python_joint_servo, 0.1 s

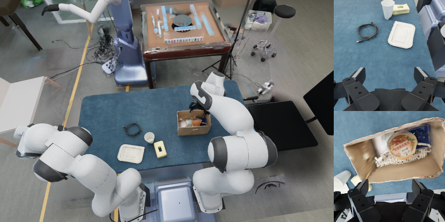R joints 0 -8 -6 -134 15 112 -39, 428 -241 242, -20 27 -94, -34 -92 -20, 77. L joints 36 19 19 -112 -30 89 111, 348 547 197, 1 -71 -71, -100 -2 0, 85. Camera -101 -3 1233, 50 -3 -86, -11 -99 -3
right.servo_j([0.000, -0.132, -0.104, -2.337, 0.264, 1.956, -0.689])
right.gripper.move(0.077)
left.servo_j([0.634, 0.328, 0.330, -1.959, -0.516, 1.557, 1.939])
left.gripper.move(0.085)

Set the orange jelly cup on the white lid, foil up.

right.servo_j([0.004, -0.163, -0.092, -2.356, 0.229, 1.948, -0.649])
